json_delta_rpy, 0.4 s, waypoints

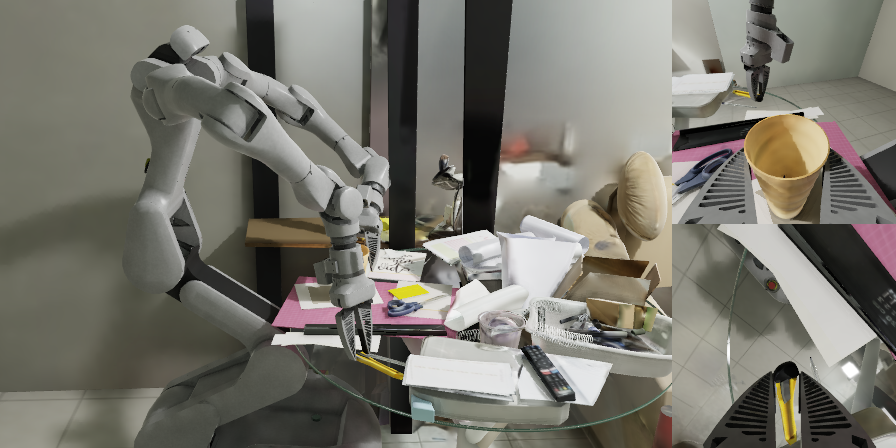R 440 -305 34, 15 -14 -98, 67 75 0, 32. L 396 21 102, -15 -86 -49, -99 17 0, 99. Camera 541 -1764 865, -10 93 -34, 99 10 0

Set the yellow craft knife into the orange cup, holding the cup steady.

{"right": {"position": {"x": -5.7, "y": 80.2, "z": 119.1}, "rotation": {"roll": 16.4, "pitch": 12.1, "yaw": -8.3}, "grip": 0.00}, "left": {"position": {"x": 0.0, "y": -0.1, "z": 0.1}, "grip": 0.49}}
